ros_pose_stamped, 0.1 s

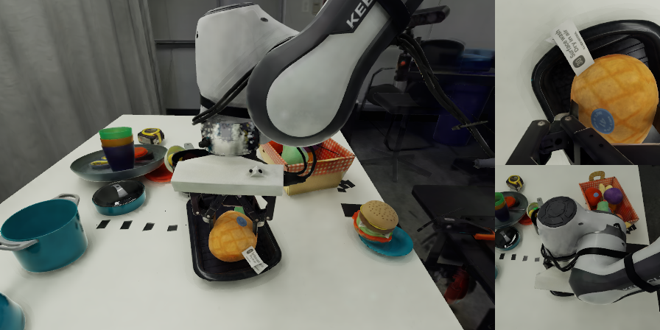R 618 -35 58, 0 0 -100, 100 -3 0, 70. Camera 566 340 399, 7 -87 -48, -100 -8 0
pose: {position: {x: 0.6179, y: -0.0352, z: 0.0580}, orientation: {x: 0.717, y: 0.697, z: -0.001, w: 0.001}}
gripper: {position: 0.0701}

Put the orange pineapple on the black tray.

pose: {position: {x: 0.6185, y: -0.0353, z: 0.0594}, orientation: {x: 0.718, y: 0.696, z: 0.001, w: 0.000}}
gripper: {position: 0.0302}
